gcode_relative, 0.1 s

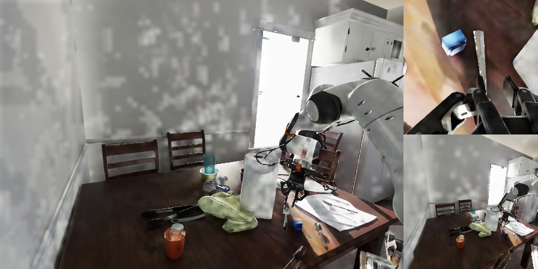R 372 -379 71, 4 59 -81, 96 20 19, 30. Camera 174 570 572, 61 -77 -20, -78 -62 3

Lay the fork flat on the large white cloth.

G91 G1 X0.3 Y0.2 Z-2.3 A0.0 B0.0 C0.0 S30.3
